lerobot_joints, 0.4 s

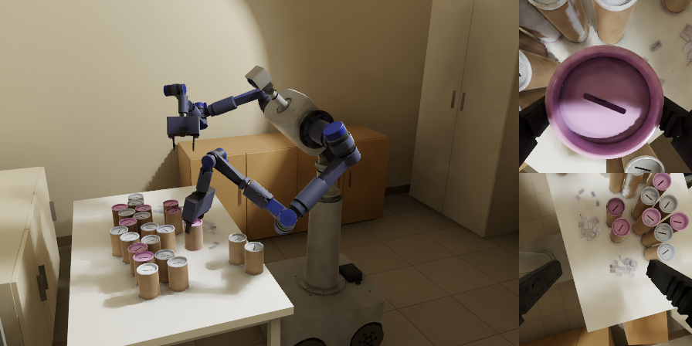R joints 22 65 53 -96 77 108 -19, 636 -176 323, 11 40 -91, 97 -25 1, 81. L joints -13 76 -52 -86 -48 106 1, 701 308 158, 20 -20 -96, -70 -71 0, 71. Base. Camera 991 1878 949, -32 -88 -34, -94 34 0
{"right_j1.pos": 22.3, "right_j2.pos": 65.1, "right_j3.pos": 52.9, "right_j4.pos": -95.9, "right_j5.pos": 76.6, "right_j6.pos": 108.2, "right_j7.pos": -18.5, "right_grip.pos": 99, "left_j1.pos": -12.8, "left_j2.pos": 75.6, "left_j3.pos": -51.9, "left_j4.pos": -85.9, "left_j5.pos": -47.9, "left_j6.pos": 106.0, "left_j7.pos": 1.1, "left_grip.pos": 87, "forward.pos": 0.0, "left.pos": 0.0, "turn_left.pos": 0.0}

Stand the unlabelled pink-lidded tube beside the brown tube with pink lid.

{"right_j1.pos": 22.3, "right_j2.pos": 65.0, "right_j3.pos": 52.9, "right_j4.pos": -95.9, "right_j5.pos": 76.6, "right_j6.pos": 108.2, "right_j7.pos": -18.5, "right_grip.pos": 100, "left_j1.pos": -14.0, "left_j2.pos": 77.9, "left_j3.pos": -50.4, "left_j4.pos": -83.8, "left_j5.pos": -48.6, "left_j6.pos": 105.8, "left_j7.pos": 3.2, "left_grip.pos": 70, "forward.pos": 0.0, "left.pos": 0.0, "turn_left.pos": 0.1}
